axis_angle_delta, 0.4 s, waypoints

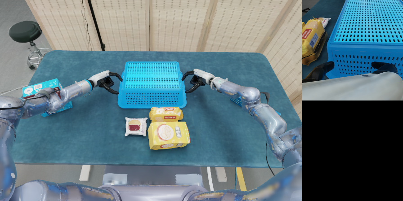R 538 -148 73, -16 84 -53, 99 14 -7, 73, tips -7 85 130, -16 145 142, -21 81 86, -34 82 69, -52 82 66. L 523 178 69, -10 -87 -48, 99 -8 -6, 77, tips -5 79 133, 7 145 145, 16 75 90, 28 82 72, 46 81 66. Camera -4 -2 704, 58 2 -82, 4 -100 0

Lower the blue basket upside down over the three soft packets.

right position: -0.6 1.5 1.8; rotation: -0.67 0.14 0.73 0.2; gripper: 8.0; thumb: 0.0 0.1 0.0; index: 0.0 -0.1 0.0
left position: -0.5 -1.4 1.9; rotation: -0.76 0.41 0.50 0.4; gripper: 8.3; thumb: 0.0 0.0 0.0; index: 0.0 0.0 0.0
